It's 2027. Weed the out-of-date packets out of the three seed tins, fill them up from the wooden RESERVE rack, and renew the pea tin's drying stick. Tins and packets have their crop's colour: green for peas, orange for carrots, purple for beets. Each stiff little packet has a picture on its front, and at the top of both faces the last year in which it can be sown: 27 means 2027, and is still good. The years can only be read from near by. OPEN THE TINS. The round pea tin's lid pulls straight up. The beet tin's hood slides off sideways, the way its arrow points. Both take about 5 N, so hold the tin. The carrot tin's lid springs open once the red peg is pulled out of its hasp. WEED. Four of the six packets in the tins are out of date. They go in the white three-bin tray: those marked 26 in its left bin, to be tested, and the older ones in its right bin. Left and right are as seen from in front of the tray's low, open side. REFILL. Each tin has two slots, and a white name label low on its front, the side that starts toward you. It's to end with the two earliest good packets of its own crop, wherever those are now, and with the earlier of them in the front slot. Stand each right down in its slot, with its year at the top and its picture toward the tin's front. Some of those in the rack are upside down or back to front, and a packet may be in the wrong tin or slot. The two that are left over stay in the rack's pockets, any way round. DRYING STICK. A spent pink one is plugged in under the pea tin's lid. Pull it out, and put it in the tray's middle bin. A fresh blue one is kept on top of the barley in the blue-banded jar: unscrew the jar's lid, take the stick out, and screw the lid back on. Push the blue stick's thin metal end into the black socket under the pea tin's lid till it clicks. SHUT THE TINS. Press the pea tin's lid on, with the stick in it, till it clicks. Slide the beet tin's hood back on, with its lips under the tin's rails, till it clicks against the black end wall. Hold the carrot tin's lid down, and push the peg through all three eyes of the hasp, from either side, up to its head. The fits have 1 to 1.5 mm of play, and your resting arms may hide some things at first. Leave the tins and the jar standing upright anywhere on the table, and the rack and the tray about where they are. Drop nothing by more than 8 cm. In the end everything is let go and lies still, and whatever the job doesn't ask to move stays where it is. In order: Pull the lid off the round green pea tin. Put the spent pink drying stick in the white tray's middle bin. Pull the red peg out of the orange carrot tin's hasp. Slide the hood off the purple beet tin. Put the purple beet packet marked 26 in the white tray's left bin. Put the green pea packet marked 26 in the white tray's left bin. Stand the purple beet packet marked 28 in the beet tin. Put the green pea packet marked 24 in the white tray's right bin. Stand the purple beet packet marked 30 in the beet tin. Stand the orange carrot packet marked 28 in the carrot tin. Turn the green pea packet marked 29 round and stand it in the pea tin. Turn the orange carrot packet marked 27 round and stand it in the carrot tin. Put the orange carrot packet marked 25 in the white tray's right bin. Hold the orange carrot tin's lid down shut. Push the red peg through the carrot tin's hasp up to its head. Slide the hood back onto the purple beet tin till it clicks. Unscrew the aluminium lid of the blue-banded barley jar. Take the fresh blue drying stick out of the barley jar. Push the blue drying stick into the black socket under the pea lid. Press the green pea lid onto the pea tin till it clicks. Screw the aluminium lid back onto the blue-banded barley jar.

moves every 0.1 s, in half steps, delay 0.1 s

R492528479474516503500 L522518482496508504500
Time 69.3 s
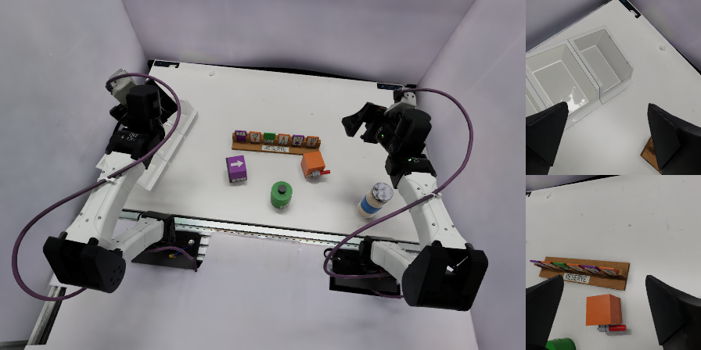C562 R574659382474529592591538514085 L427653386461536585579465551084

R482554460447530508500 L544536465495518507500
R448568431419542515474 L574560440493530513500
R424562414408550520474 L582564423496532517500
R403564402398556523481 L590566418500532518500
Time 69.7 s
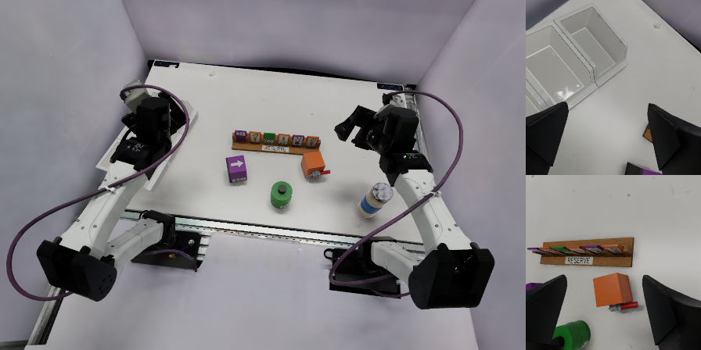C562 R564665376478552582589544496060 L440661379475538589587469538084

R394574391390558524500 L588566422502530516500
R399578388389564512500 L589568426503530514500
R407572387393564499500 L589566430507528509500
R406566390398556489500 L599570429507534511500
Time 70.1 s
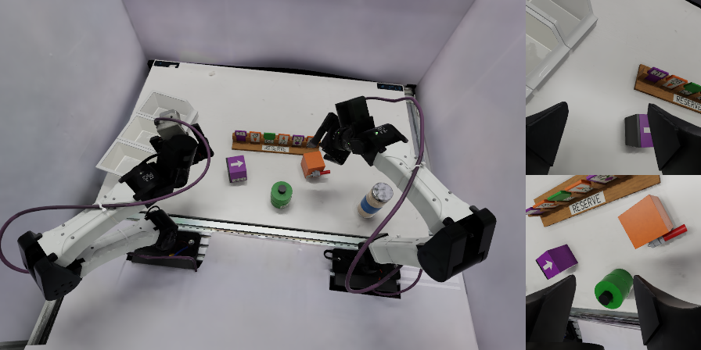C562 R542675362484586548581539457059 L459673365499537593596476511084

R402558392404546484500 L607570428509540513500
R424556410421536478500 L615568427511542509500
R443552422437526477500 L625564428513542505500
R475552440460518480500 L623556430516540500500
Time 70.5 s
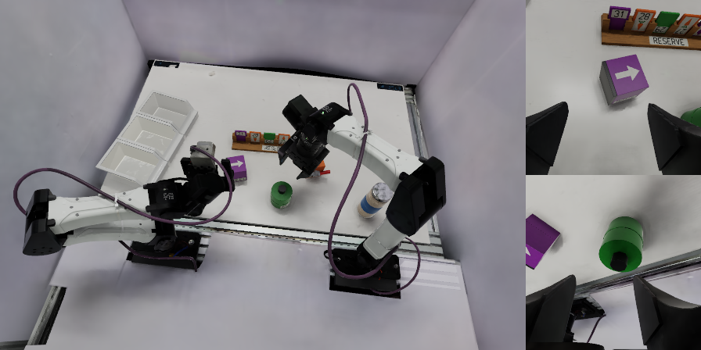C562 R525685351496599511576510436059 L478688350524539589597487479084

R493548454476512486500 L622548435518540498500
R505530469487508493500 L603536447518532496500
R508520477491506495500 L590526456517526494500
R505508487496504496500 L577510466517520490500
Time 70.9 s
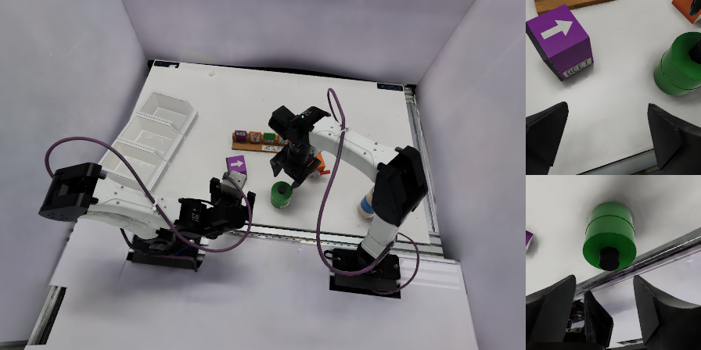C562 R524691346501600502574500432059 L494701339542539582590496456084

R501502492 L567508471515518490500
R503502490 L556504476513516493500
R503502490 L550502480513512493500
R503502490 L544500481511512493500
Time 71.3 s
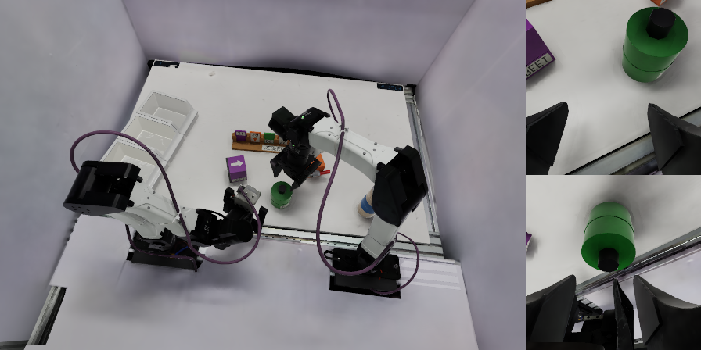C562 R524691347501600502573501432059 L503705333551535578584498446084

R505502491 L542502481509510493500
R507502491 L536498484509510493500
R507502493 L536498484509508493500
R506502495 L533498490508508495500
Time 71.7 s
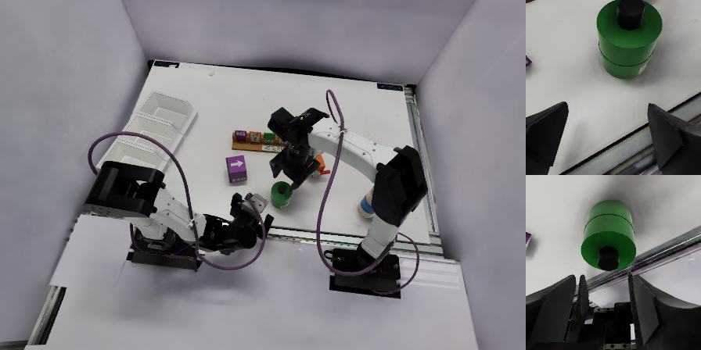C562 R524692346501600502573500431059 L508708330556533576581500441084

R504500498 L532500497506506495500
L530496503506504495500
L533496505503504494500
L533494510503504494500
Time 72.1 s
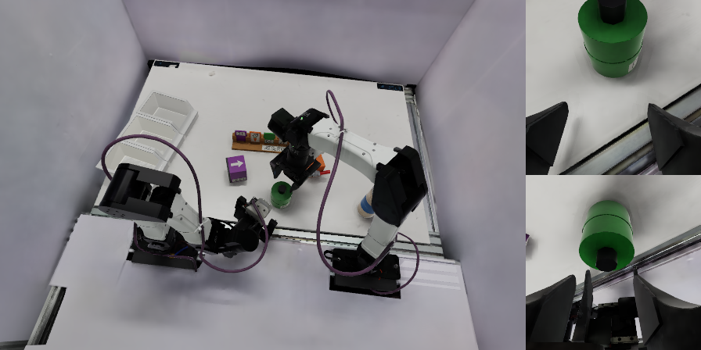C562 R524692346502600502573500431059 L510711329558532575578503438084

L534492516501502492500
L531492523501498492500
L529492525501496492500
L528490519501496492500
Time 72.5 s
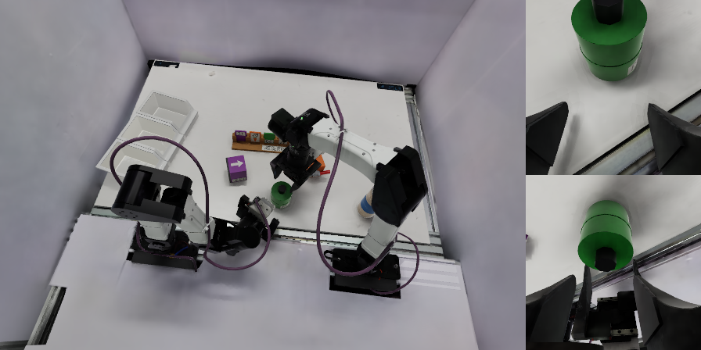C562 R524692346502600501573500431059 L511713332558532575578504438084

L528484513501498492500
L527478505501500490500
L525478503501500490500
L523480506501498490500
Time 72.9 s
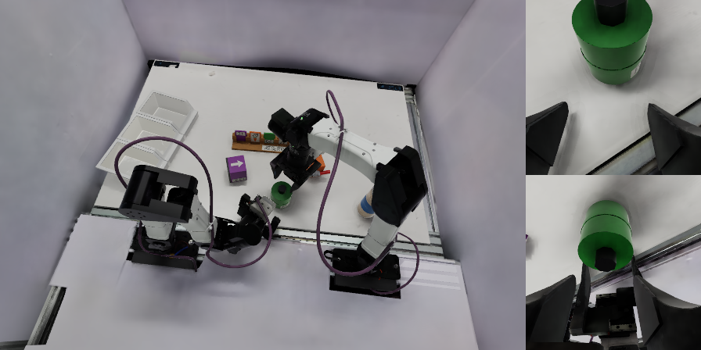C562 R524692346502600501573500431059 L512713333558532575578503438084

L521480506501498492500
L519484504501498494500
L510490503
L504496502
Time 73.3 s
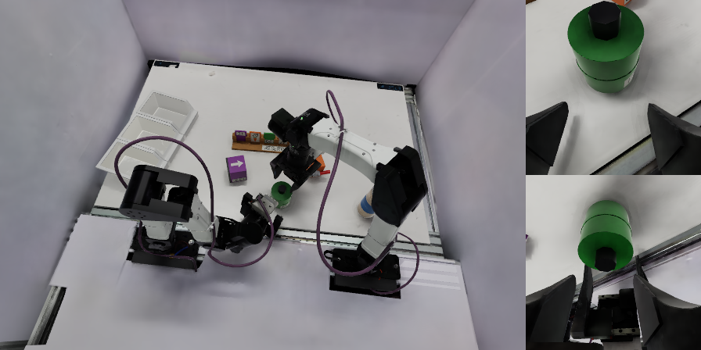C562 R524692346502600501573500431059 L515711333559530575579500438084

hold
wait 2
R498506502 L500502504500500500500
R496514502502502502500 L503502506500502500500
R494522503 L505502506500504500500
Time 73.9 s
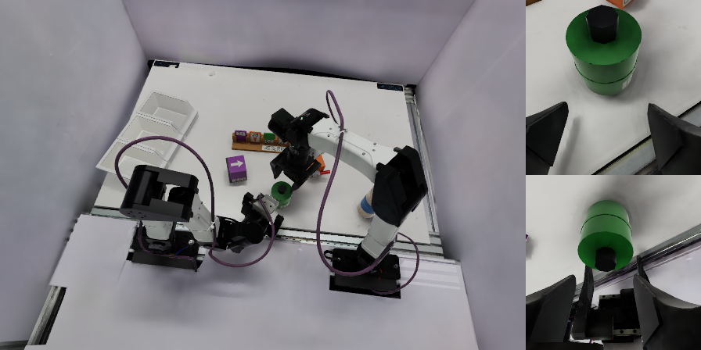C562 R524692345502600501573499431059 L515711334558530576579501439084

R494528501 L508500503500508500500
R487524507506504503500 L510500501500508500500
R483522512507504505500 L508502501500508502500
R485524510506504503500 L511504505498508502500
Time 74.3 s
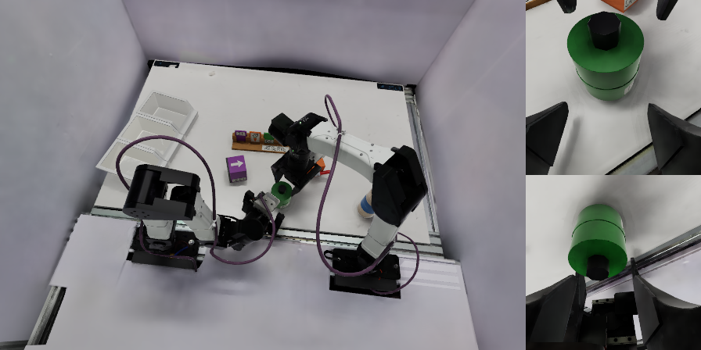C562 R525696344503600500573497431059 L516711335559530575578502438084

R487524509504504504500 L515502508498508500500
R490526505 L519502512498508498500
R490524505 L521500510498508498500
R491518507 L521500510498506498500
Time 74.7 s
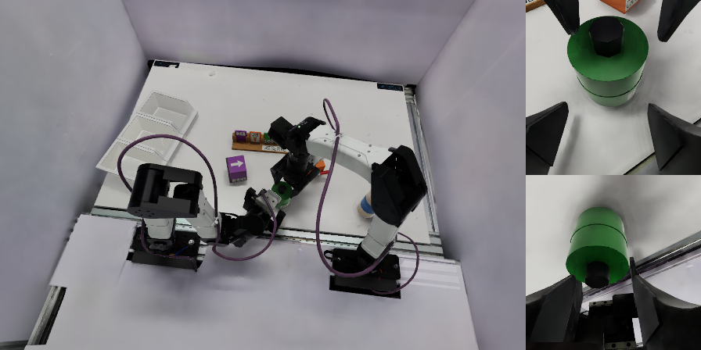C562 R525699343503600500572497431059 L517712338560531574578502437084

R489510509 L521496510
R489506509 L522496514500502496500
R489506509 L520498514
R491506507 L517498512500502496500
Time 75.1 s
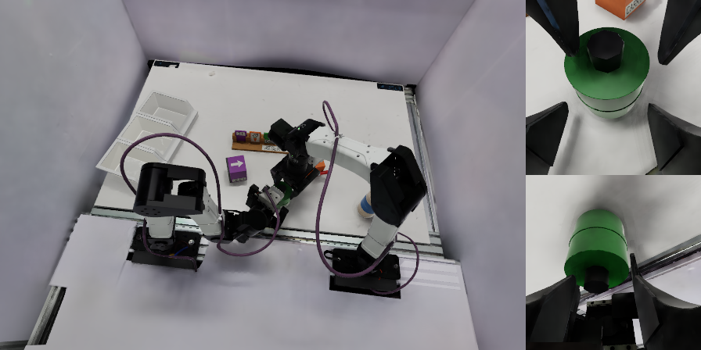C562 R525700344503600500572498431059 L519712341559530575578502437084

R491504507 L517502512499502494500
R493504507 L517504512499500494500
R494504505 L515504506
R498504504 L512506503
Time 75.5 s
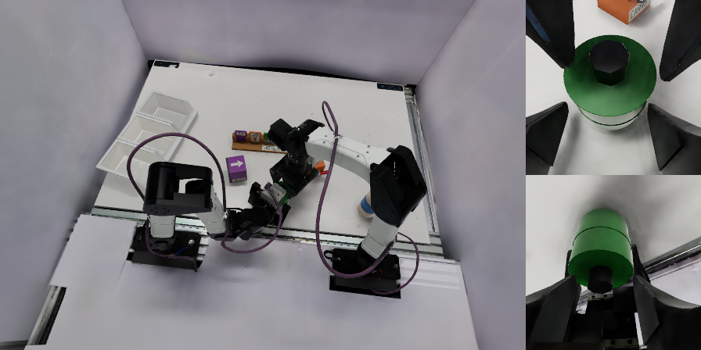C562 R524700344502600502571500430059 L520713343558530576579502439084

R500504502 L510508499
R502504500 L508510497
R502504500 L506506497
L508496495
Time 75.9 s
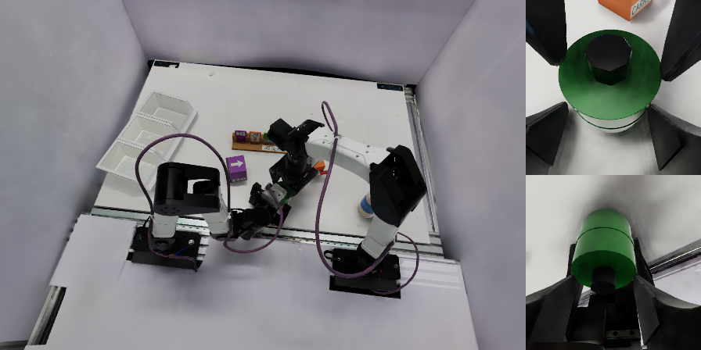C562 R524700345502600502571500430059 L521715344558530576579502439084

L506494495
L506496495
L504496496
L504498496
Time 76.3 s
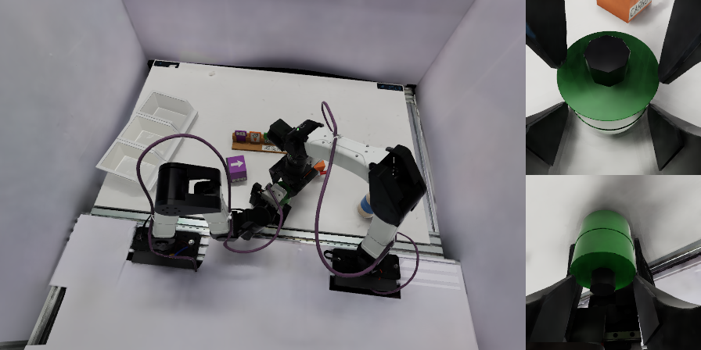C562 R524700345502600501571500430059 L521715344559529575579501438084

hold
hold
hold
hold
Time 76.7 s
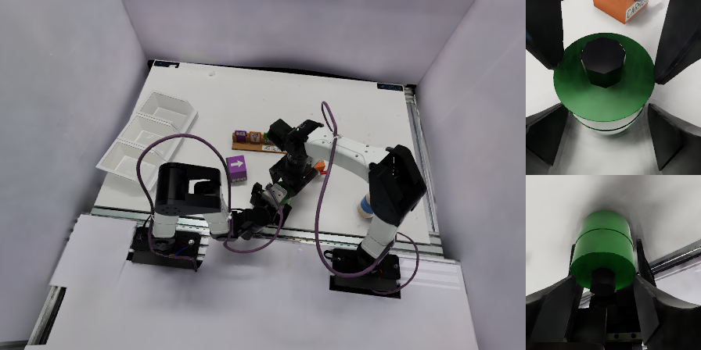C562 R524700345502600502571500430059 L522715343560529575578500438084

hold
R500498500500500498460 L498500500500500502460
R500498500500500498460 L498500500500500502460
R500498500500500498460 L498500500500500502460
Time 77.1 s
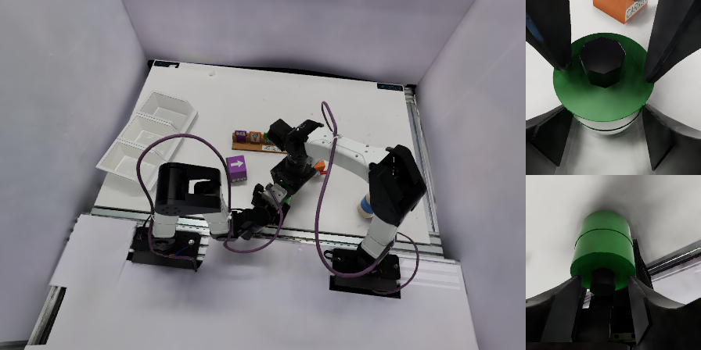C562 R524701345502600502571500430025 L522715343560529575578500438066

R500498498500500500476 L498500500500500502460
R500498500500500500476 L498500500500500502460
R498498500500500500476 L498500500500500502460
R502478496498500498490 L490512497499500508490
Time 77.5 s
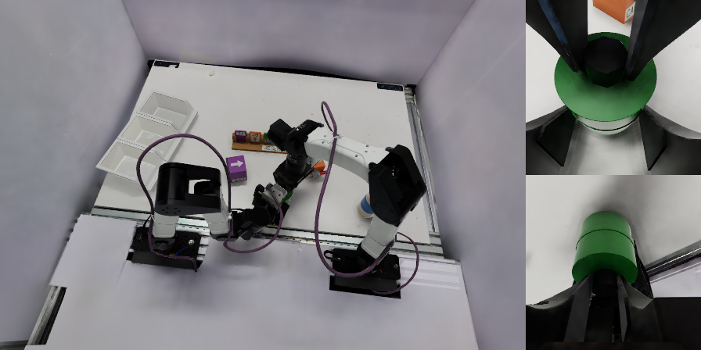C562 R524701345502600502571500430025 L522715343560529575578500438066

R505458493 L483524496498502514490
R505442493 L479530496498502516490
R505428493 L475536497498502520490
R500422496 L473542495496502521490
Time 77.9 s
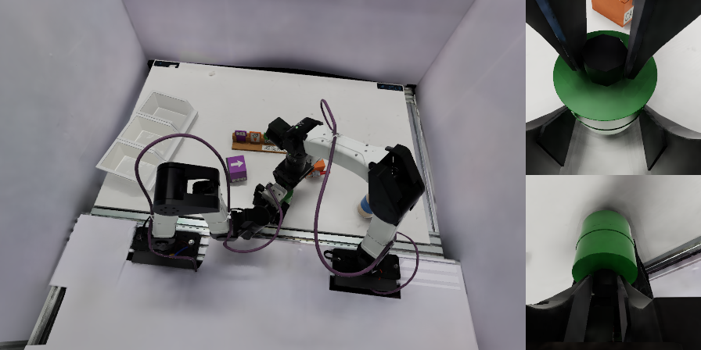C562 R524697345504600501571498430025 L522715343560530574578500437066

R500426498502500504490 L477534496498500516490
R503448494 L484522500499500510490
R505464491 L492510501500498504490
R505476491 L494504503
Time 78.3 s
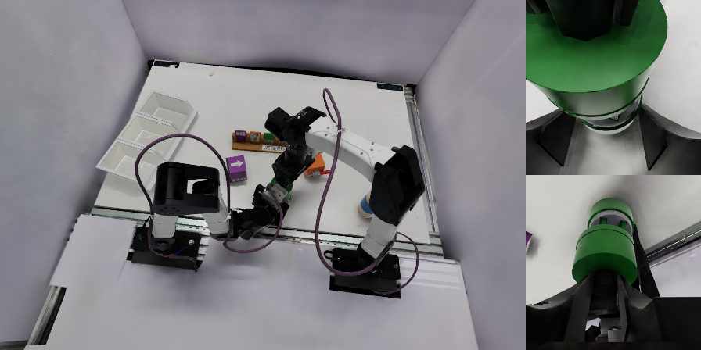C562 R523690346504600501571498430025 L522715343560530574578500437066

R503476494 L498498502500498500490
R500476498
R500476498503500506490
R498478500503500506490
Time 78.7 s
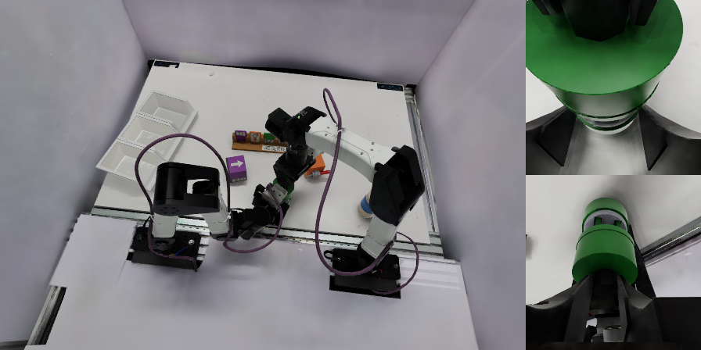C562 R524690345504600501571497430025 L522715343560530574578500437066

R498480500503500506490
R498486500
R498496498
hold
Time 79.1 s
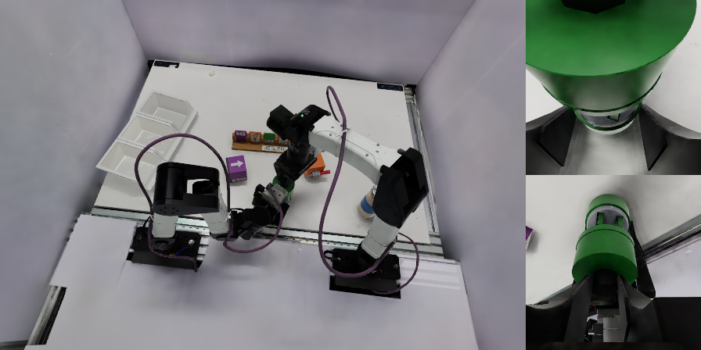C562 R524687345502600503571500430025 L522715343560530574578500437066

R498504498
hold
hold
hold
hold
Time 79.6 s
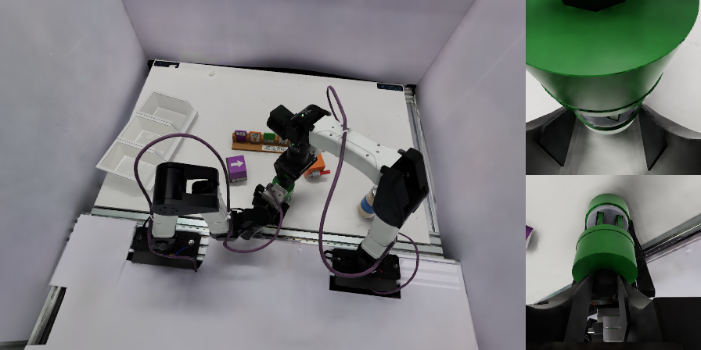C562 R523687345502600502571500430025 L522715343560530574578501437066

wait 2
R502504500
R502504500
R502504500
R502504500
R502504500
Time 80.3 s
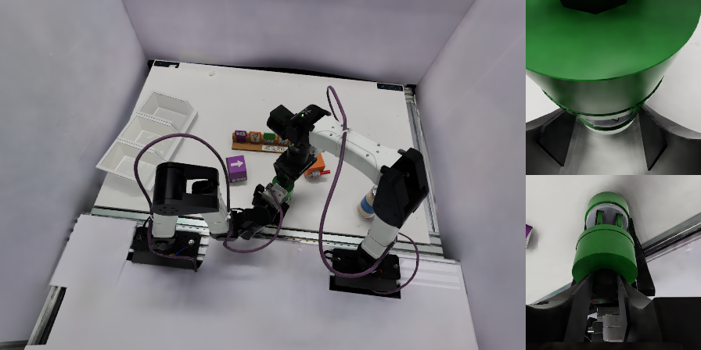C562 R523687345502600502571500430025 L522715343560530574578501437066

R502504500
hold
hold
R502504498
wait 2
L500500500500500500518
L500500500500500500518
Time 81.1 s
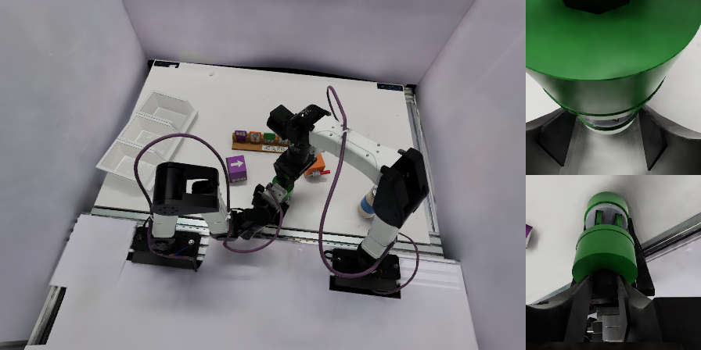C562 R523687345502600502571500430025 L521715343559530575578501438066

L500500500500500500517
hold
L479486470498500500500
L451474441496500502500
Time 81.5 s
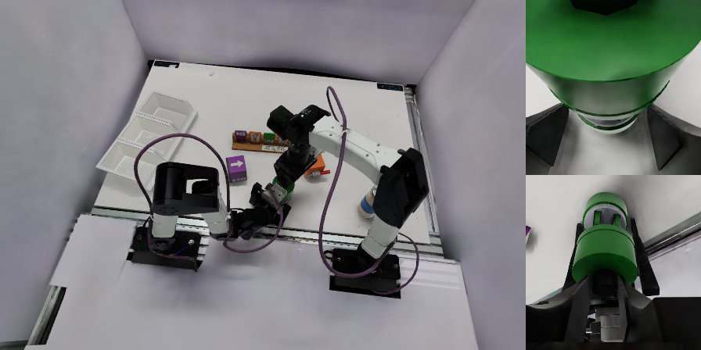C562 R523687344502600502571500430025 L521715343558530575579502438083

R471474515501476526490 L439460442492502501500
R445448528502450552490 L435460453488502499500
R408410560513432583490 L436472485480504500500
R377376594528424610490 L434488501472508501500
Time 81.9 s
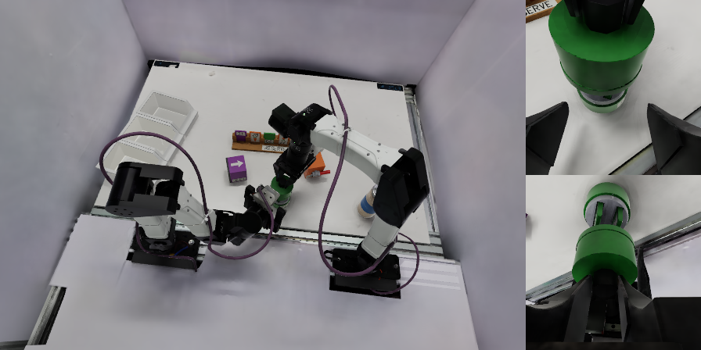C562 R521684346488599498580508440025 L516701336562527573577492437083

R362370618543428620490 L428486504460514500500
R361376624552432623490 L428480500451518497500
R369396627561442614490 L433462491443526490500
R377402632568448609490 L438456483438532487500
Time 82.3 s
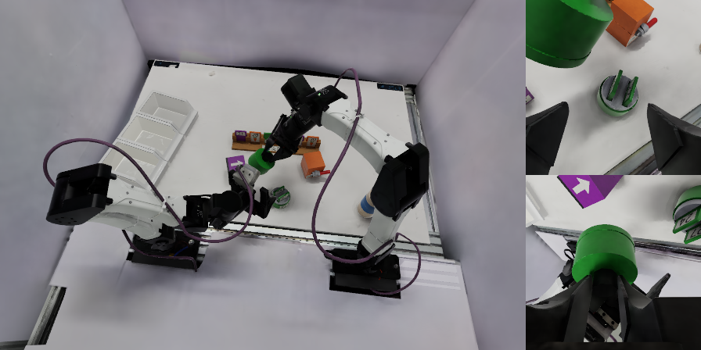C562 R505672362441581503575556466025 L505688342566529569575471441083

R389408625575456602490 L446456484438532487500
R400410613579462596490 L458450480440534482500
R414420598574468589490 L462460480440532482460
R423426585569474581490 L466466480440532480460
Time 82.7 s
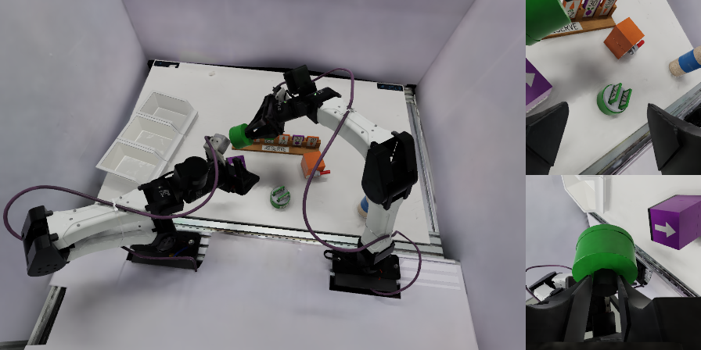C562 R494667377416554509553584491025 L495675348571531563569450448077

R432430580563480576490 L468466483441530478460
R440430577560486572490 L470458487443530474479
R445426564558488570490 L470452497440526468483
R448424554558490568490 L468450503436524465493
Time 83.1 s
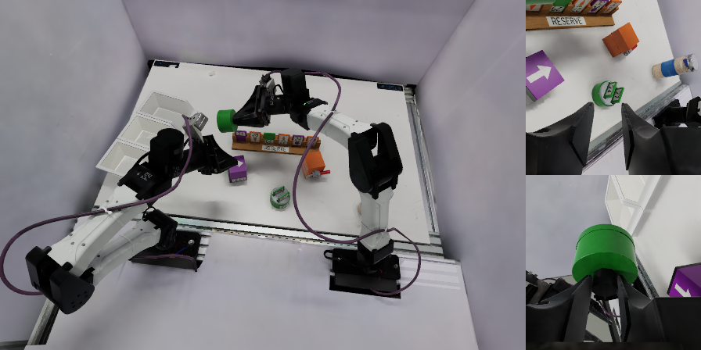C562 R483667391403522513524596515025 L483666355574538556562430465024

R449426550560492568490 L452454523425514462500
R449424552562496570490 L438454541419506460500
R451426552565498565490 L424464561405498458500
R452432543567498559490 L419478569395492455500
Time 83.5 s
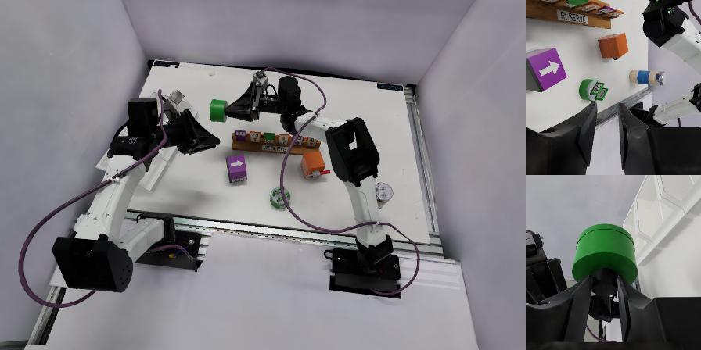C562 R476670402401496514501595531025 L469659368574546549553415500024

R468428520555498546490 L424486575390492452500
R482424500542498534490 L428490578388490452500
R495424489529500525490 L444480595404490454500
R499424490524502521490 L454478612417488457500
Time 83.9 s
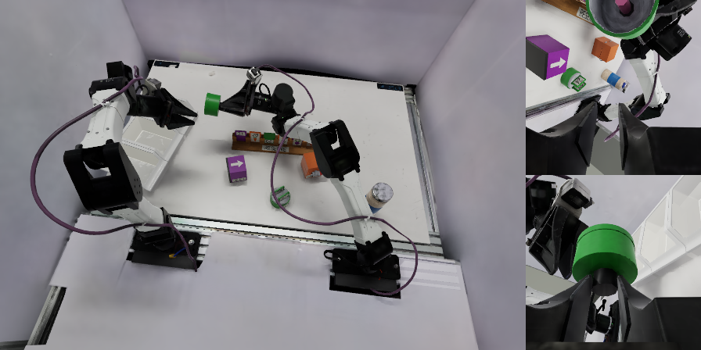C562 R472670405402482511489589544025 L453660389576556532537422550024

R497430492522502518490 L489480600440492462500
R497436492520502516490 L517480585452494467500
R497444494518502514490 L547486541473500473500
R497456494513502511490 L566490515487504477500
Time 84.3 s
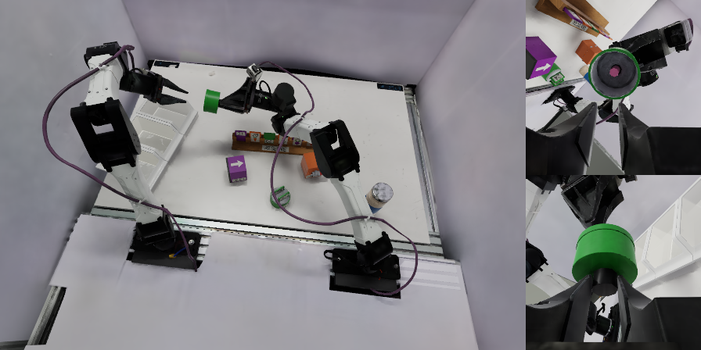C562 R471665405403477509485586549025 L448660406578557525528432567024

R500472496509502507490 L562494497494506479500
R502484500 L544494495496506480500
R502490502 L526482495498502482500
R502492502 L519478494500502482500
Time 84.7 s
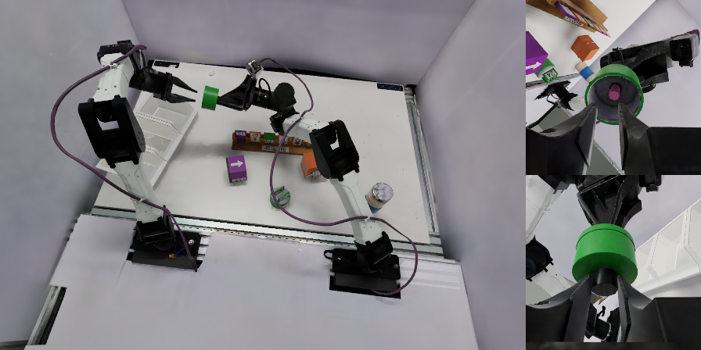C562 R471662404404474509482583553025 L454662406580557521529434569024

R502494500 L519478494500502482500
R502494500 L519480492500504482500
R502494500 L519480492500504484500
R502494500 L515484492498502486500
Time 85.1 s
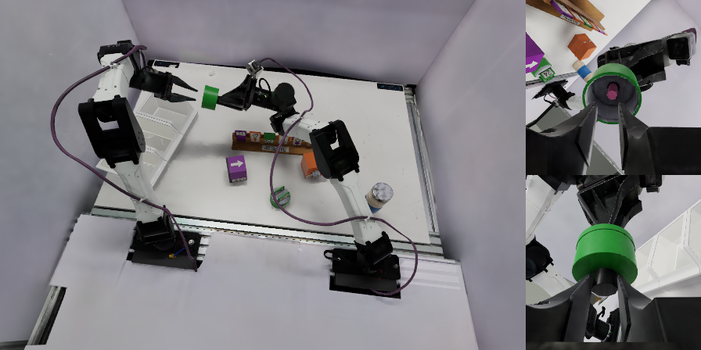C562 R471662404404474509482583553025 L455661406581554521527433569024

R502494500 L511488493499502490500
R502496500 L508492495499502494500
R502496500 L504496498
R502494500
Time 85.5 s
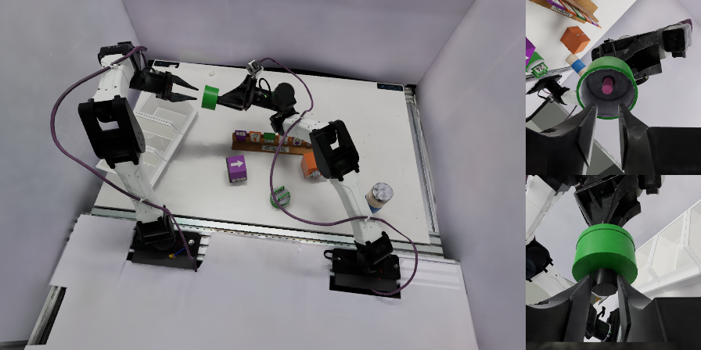C562 R471662404404474509482583553025 L456659405584550521524431569024

R502496500
hold
hold
R500506502
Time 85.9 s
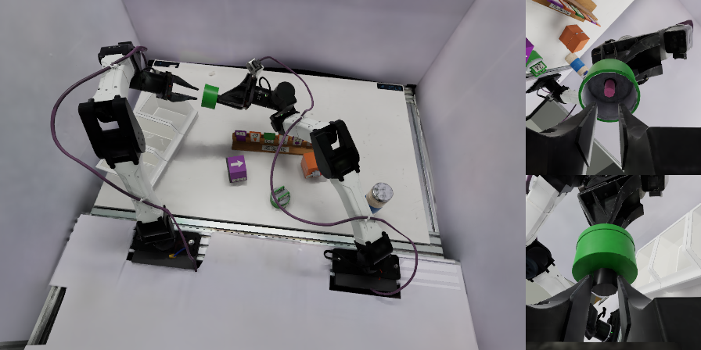C562 R471660404404473509482582554025 L456659405584550521524432569024

R500510502
R500510502
R500508502
R500508500
